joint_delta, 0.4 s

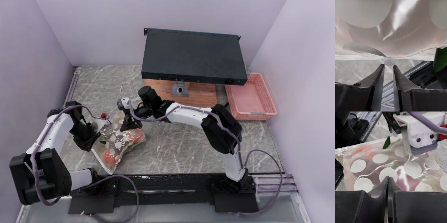R joints 51 119 84 5 -58 -22, 217 185 146, -38 89 -26, 93 37 -7, 0. L joints 12 74 47 -65 8 59, 161 346 69, -1 -15 -99, -72 -68 11, 14. Camera -122 8 855, 52 -3 -86, -2 -100 2

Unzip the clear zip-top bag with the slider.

R500502499483508497500 L330344434429509315486
